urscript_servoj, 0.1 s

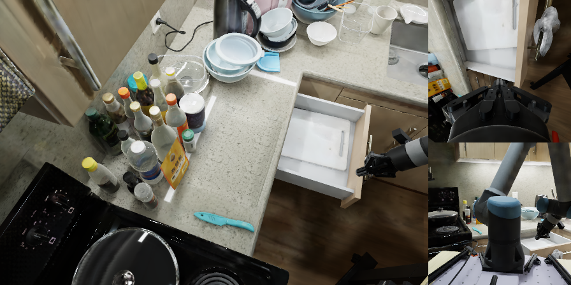R joints -235 -61 132 -150 -57 2, 441 -167 35, 35 44 -82, -77 -37 -52, 1. Camera 495 427 901, 36 -29 -88, -64 -76 -1
servoj([-4.1072, -1.0591, 2.3108, -2.6239, -0.9975, 0.0308])
rq_move(251)

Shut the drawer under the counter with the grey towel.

servoj([-4.2468, -0.9875, 2.3217, -2.4948, -1.0207, -0.2783])
rq_move(255)
